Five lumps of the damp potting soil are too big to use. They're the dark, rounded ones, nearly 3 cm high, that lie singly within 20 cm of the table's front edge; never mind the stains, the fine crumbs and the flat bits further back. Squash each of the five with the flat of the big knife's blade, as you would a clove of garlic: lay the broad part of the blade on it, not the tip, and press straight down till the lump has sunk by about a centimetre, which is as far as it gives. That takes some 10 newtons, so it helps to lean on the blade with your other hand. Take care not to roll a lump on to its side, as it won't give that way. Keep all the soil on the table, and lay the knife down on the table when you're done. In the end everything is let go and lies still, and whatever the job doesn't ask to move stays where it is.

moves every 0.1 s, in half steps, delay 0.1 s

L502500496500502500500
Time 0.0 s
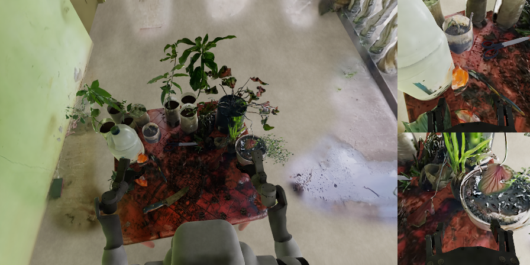C560 R560766361482558579598501521073e594756237 L422768355515557581598502480073e423755227

L505500492500504500500
L512500479498514502500
L518500468496522502500
L519502460496526504500
L521502456495528506500
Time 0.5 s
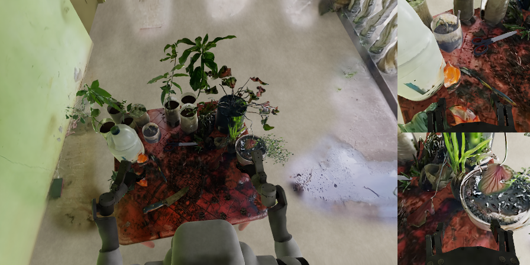C560 R560766361482558579598501521073e594756237 L426768349526558577594502466073e418752224

L521504454493528505494
L521504454494528503494
L521516454496528504494
L521526454496528504500
L521538452494528503500
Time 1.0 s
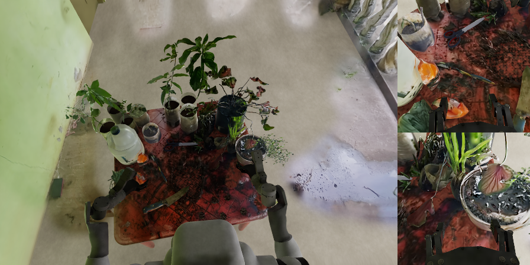C560 R560766361482558579598501521073e594756237 L433770338543562565582503443066e410744217

L521542454494528503500
L521546452494528503500
L521548452493528505500
L523550452491528505494
L523548452492530503494e470466499
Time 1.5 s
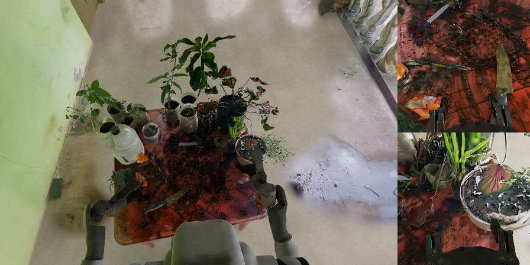C560 R560766361482558579598501521073e594756237 L439780327556567550564503423064e405737214

L521544456494528503494e470464503
L517538460494522503500
L516530468494518501500
L508518481498510500500
L506514487498508500500e483478504
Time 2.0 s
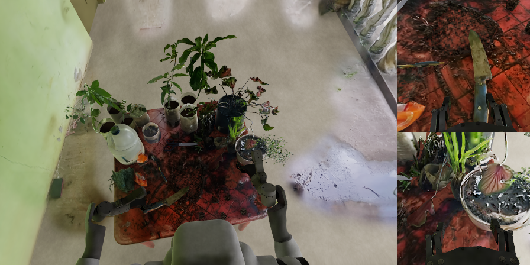C560 R560766361482558579598501521073e594756237 L443788319563569536549502413058e399732215

L508516485498508502500e479472508
L506518483498510504500
L508514483498508502500
L506512487498506500500
L506512487498506500500
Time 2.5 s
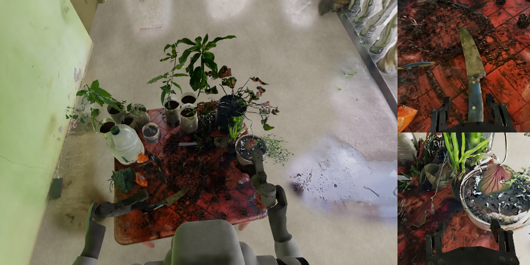C560 R560766361482558579598501521073e594756237 L444791316564570532543501410058e397728216

L503510490e485480508
L503508492498504502500e483478510
L501510488498506502500
L503506492
L500504496
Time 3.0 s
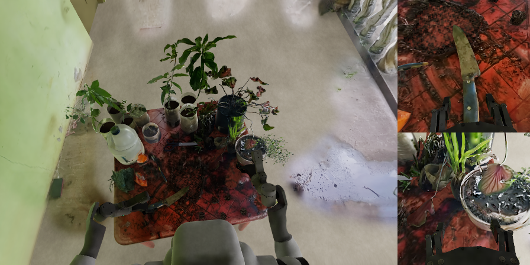C560 R560766361482558579598501521073e594756237 L445792314565570529540501408058e395726217

hold
hold
L502506498
L506510501
L512522503
L514530504
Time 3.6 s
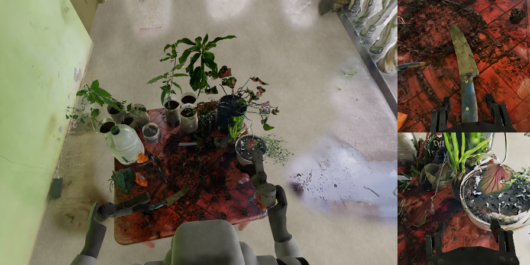C560 R560766361482558579598501521073e594756237 L446795314565571528540501408058e395727217

L512528501500498500500
L508524503
L504520502
L504516502
L502514502
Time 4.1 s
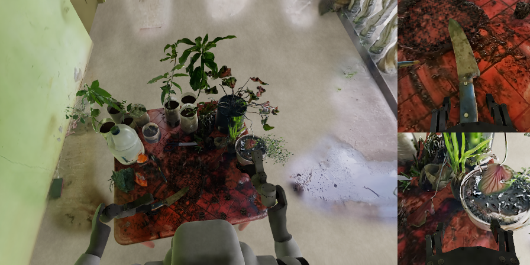C560 R560766361482558579598501521073e594756237 L448801314564571529540500408058e397729218

L502514502
L502512502
L502510502
L502510502
L500506502500498500460
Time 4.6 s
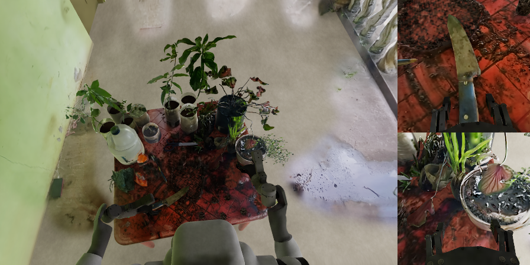C560 R560766361482558579598501521073e594756237 L448804314565571529540500408058e397731219

L500502502500498500460
L500500502500500500460
L500500500500500500472
L500500500500500500472
L500500500500500500472
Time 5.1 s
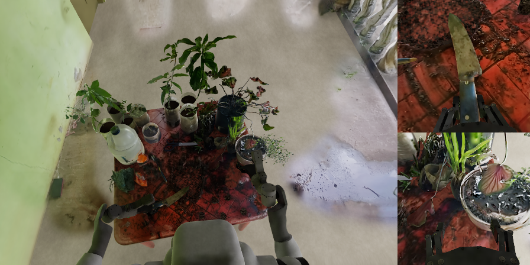C560 R560766361482558579598501521073e594755236 L448804314564571529541500409029e397730219

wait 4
L500484500
L500466500
R496500498500498500500 L504442500
R495500493500496500500 L506430501500504498490
R495500493e526488501 L506446501
R482502482498486498493e546478501 L513460506502510500490
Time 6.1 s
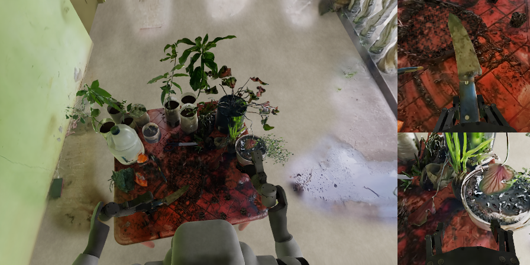C560 R559766360481558579597502522073e597754236 L449792314565571528540500408029e395727219

R469502470497476494493 L526460503500516500490
R460502459495472493489 L533470510502520500490
R457502455495468493492 L537488510502522500490e482488550
R457502455495468493489e571452512 L537496508500522500490e486492555
R459502455495468491492e570448520 L535498510500522500490
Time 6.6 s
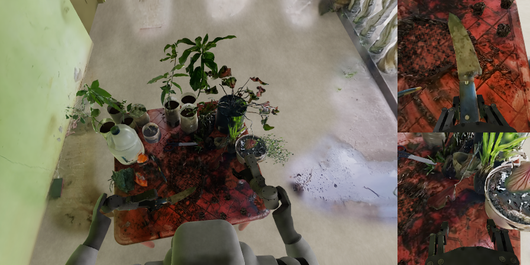C560 R549766350464562570589499546058e610747238 L457787315569571517524500403029e392726227

R458502457497468492489 L537498510500524500490
R454498459497466494492 L537496512502524500490
R456500457495466493489 L537494514502522498490e502504555
R458498459497468492492 L537494512502522498490e500498556
R456498459497468494488e538450540 L535498510500522502490
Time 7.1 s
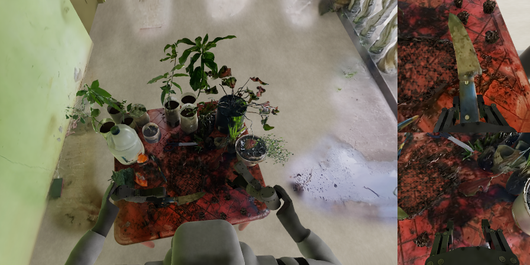C560 R538767339450568554571496570041e622736244 L466787317571571502503500400029e394729240

R456496459497468494492e535450546 L537496510500522500490
R460502459497468492489 L539494512502522498490e512506556
R456506457497468494492 L537496512502522500490e510496557
R456518459497468494488 L535498512500522500490
R458528461497468494492 L537498510500522500490
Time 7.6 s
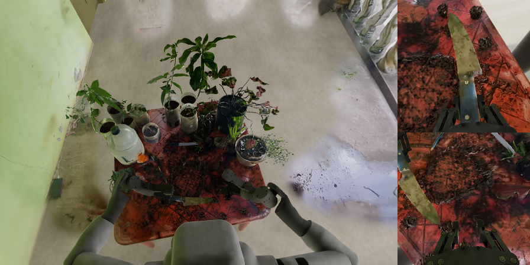C560 R526769327441573535547496588025e627728254 L475787318569571487483500402029e397730254

R458532459495468493489 L537498510500522500490e518498556
R458532459495468493492e493492547 L537496510502524498490e511480564
R456530459497468494490e487496549 L535502512502522500490
R456532461497468494494 L535506512500522500490
R472518477498480498500 L521504506500514500490e507474545
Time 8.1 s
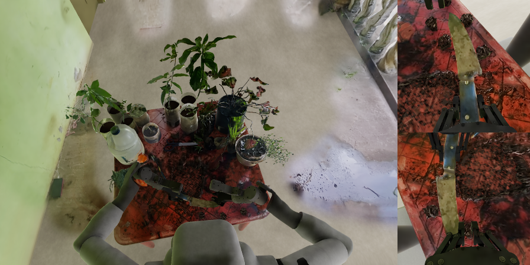C560 R515778316438577513519499598008e625727264 L485788320566570474463500407029e402729267

R478516481498484498500 L517504508500512502490
R476522477498482496500 L519508508500516502490
R476520479498484498500 L523504507500514500490
R487520489498492498492 L521504506500512500490
R492522495498496498492 L521506506500514500490
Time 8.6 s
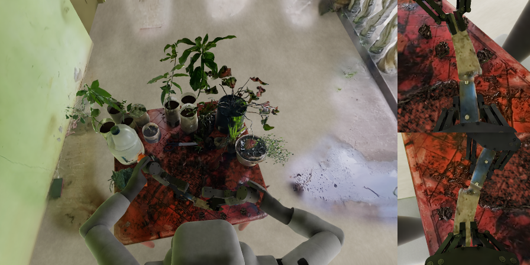C560 R511782311439579505507500600002e621728269 L490790321562571466453500412029e406726277

R494520495500496500500 L522506504500514500490
R496512498 L511502505502508500490
R500512498 L510500505500506500490
R500514498 L512502503500508500490e511474527
R500514498 L514502504500508500490e513472532
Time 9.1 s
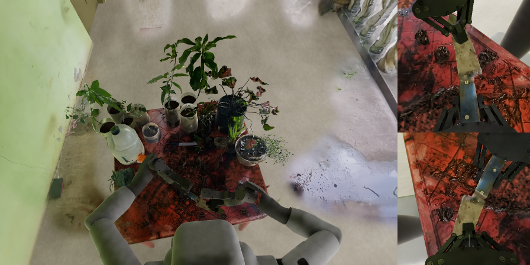C560 R510786311438579504505500600000e621729270 L495791322559570461445500417029e411724283

R500514498 L509504507502508502490
R500512500 L508502505500506500490
R500510498 L508500503500506500490
R498508498 L506500503e508472521
R498506498 L504498502e502472518
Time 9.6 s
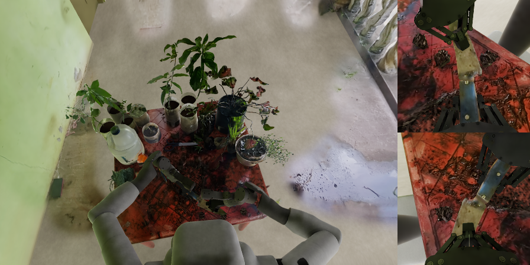C560 R510788311439579504505500600000e620730269 L497792322558570458441500419029e413720288

L496500504
hold
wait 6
R493504489 L491502489
R485508476 L483504476
R474516459 L472510463
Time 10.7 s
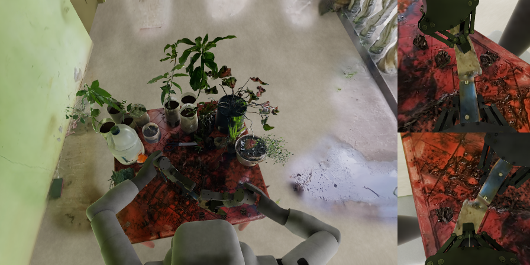C560 R508789309439579504506499600000e619731268 L495792321557571458441500419029e412717288

R467520450 L469516452e466476480
R471526453 L473524455e473476487
R476532459 L474528465
R488536479 L486528480
R495538489 L493530489
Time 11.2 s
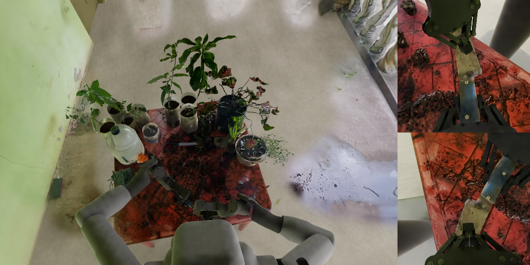C560 R502796300438579504505500600000e617736266 L490797313557571458441500419029e406714285

R500534500 L498528496
R500530498 L498526496e511494513
R502526498 L500520496e508488515
R504526498 L498512498
R506522499 L498504498
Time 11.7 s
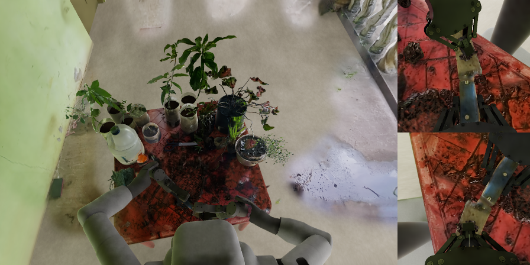C560 R501802300437578504505499600000e615738265 L489803313557571458441500419029e407714286

R506518499
R506514497
R508514497 Le503484510
R508494497 L500492498e501478510
R508474497 L500484498
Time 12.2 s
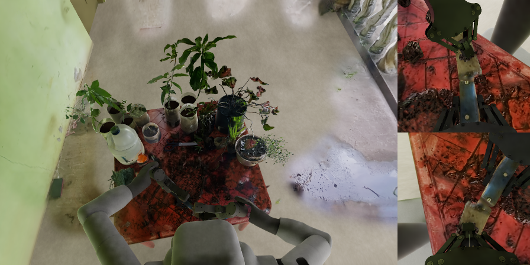C560 R501803300438578504505499600000e615737265 L489802313557571458441500419029e408712287

R512452503 L504468502
R509434513 L507456509500502500490
R519442530502504500500 L521458525500504498490
R526460537502506500500 L530470536500506498490
R528474535 L529480533e536480536
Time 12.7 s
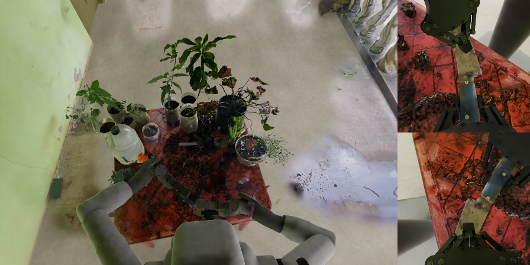C560 R506792303439579504507500600000e618734266 L493794316555570456438499422029e410709290

R523482529500504500500 L523488531502504500490e533478532
R519488526 L515498526
R518494522500504500500 L514500520
R516496518 L510500515500502500490
R512496515 L511498513e522484519
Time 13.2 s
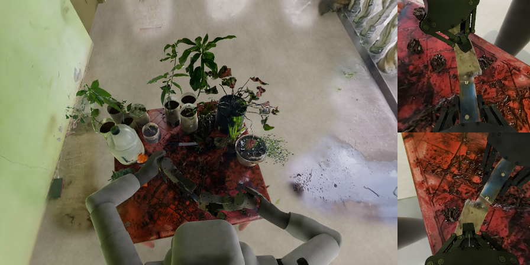C560 R510789308439579506510501599000e621731266 L497793321554571455436500423029e417707296

R511496513500502500500 L511498513e522478519
R509496513 L503502512
R509496513502502500500 L505502513502502502490
R511496513 L509500513
R507498509 L505498509
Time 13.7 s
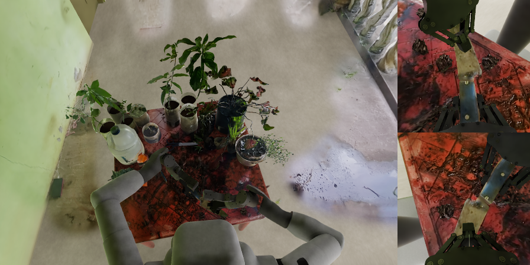C560 R512789311439579507511500599000e622730266 L500792324553571454435500424029e421705299

R504498504 L500500504e509484509
R502496504 L500498502e507484507
R502496504 L496502504
R502496504 L498500504
R502498502
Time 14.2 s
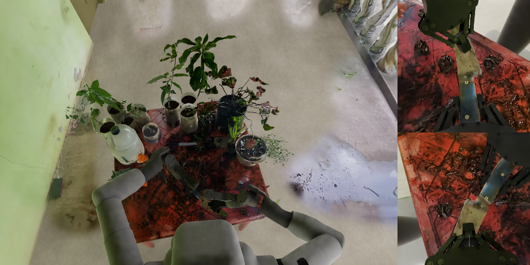C560 R513789311439579507511500599000e622730266 L500792324553571454435500424029e422703300

hold
hold
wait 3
R507502509 L509502509
R516506518 L518502518
R527514529 L527508525
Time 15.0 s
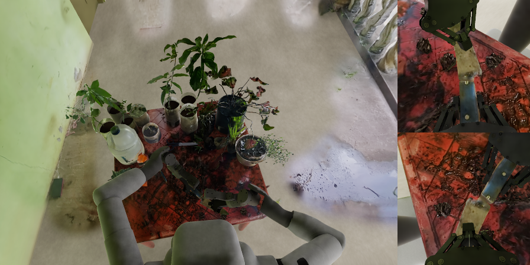C560 R514789313439579507511500599000e622729266 L502792327553571455435500424029e425704301

R531520534 L533514530
R529530531 L531522526
R523536527 L526528521e555516514
R513540511 L513532509e541512511
R504540500 L498536502
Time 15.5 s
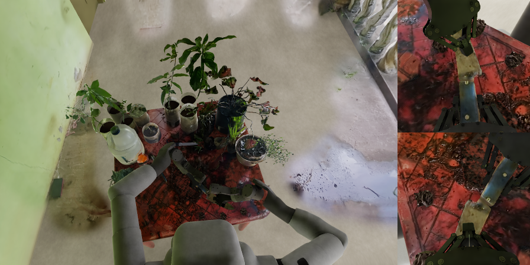C560 R520796320439579508511499599000e623728266 L509797333554571454435501424029e435708304

R500536496 L496530498
R501534494 L500526496
R498528496 L498520496
R503530494 L498514496
R503524492 L500508496e512494503
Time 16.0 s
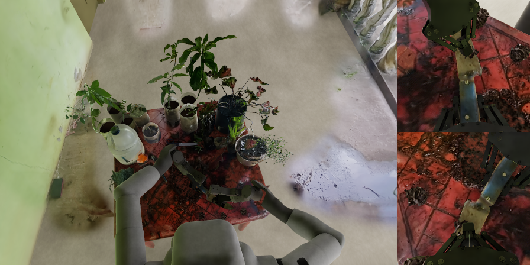C560 R519802320438578508511499599000e622730266 L508802333554571455435500424029e439710305

R505522492 L500504496e513490506
R505518492 L498502496
R505516492
R505496492 L500492496
R505476492 L500484496
